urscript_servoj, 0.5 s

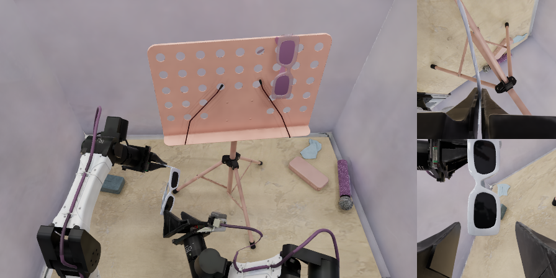R joints 74 101 47 69 57 35, 250 95 238, 95 29 12, 28 -62 -73, 67. L joints -7 104 109 -67 26 -82, 406 150 272, 36 -48 -80, 82 -23 52, 2. Camera -126 2 1017, 65 0 -76, -1 -100 -1
servoj([1.2916, 1.7702, 0.8271, 1.2006, 0.9909, 0.6074]) # right
rq_move(61) # right
servoj([-0.1192, 1.8189, 1.9027, -1.1682, 0.4539, -1.4291]) # left
rq_move(248) # left

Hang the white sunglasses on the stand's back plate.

servoj([1.2944, 1.7826, 0.8281, 1.2157, 1.0052, 0.6300]) # right
rq_move(58) # right
servoj([-0.1192, 1.8189, 1.9024, -1.1682, 0.4530, -1.4291]) # left
rq_move(255) # left
